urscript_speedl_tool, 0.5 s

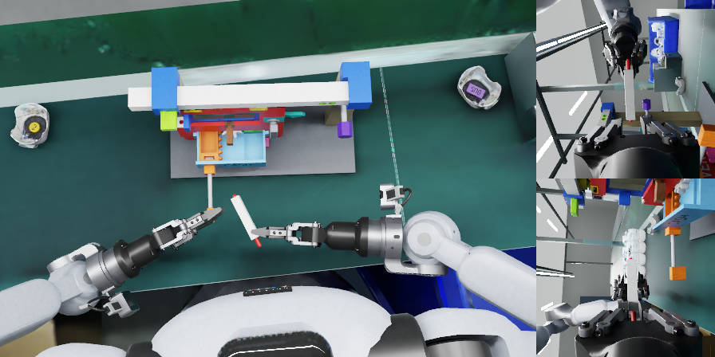R -18 1077 89, -99 16 6, 16 98 6, 14. L -89 1085 124, 88 -16 45, 15 99 7, 26. Camera 1273, 0 99 17, 100 0 0

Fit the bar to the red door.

speedl(in_tool([0.000, 0.000, 0.000, 0.00, 0.00, 0.00]), a=5) # right
rq_move(255) # right
speedl(in_tool([0.000, 0.002, 0.029, 0.00, 0.00, 0.00]), a=5) # left
rq_move(183) # left
